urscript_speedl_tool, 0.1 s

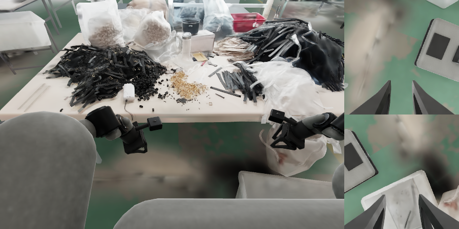R 395 532 378, -35 91 21, 50 -1 87, 40. L -102 534 349, 33 94 12, 35 -1 -94, 26. Base. Camera 690, 0 72 70, 100 -1 0

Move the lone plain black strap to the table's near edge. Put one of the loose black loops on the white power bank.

speedl(in_tool([0.000, 0.000, 0.000, 0.00, 0.00, 0.00]), a=5) # right
rq_move(142) # right
speedl(in_tool([0.000, 0.000, 0.000, 0.00, 0.00, 0.00]), a=5) # left
rq_move(182) # left
set_base([0.049, 0.004, 0.00])
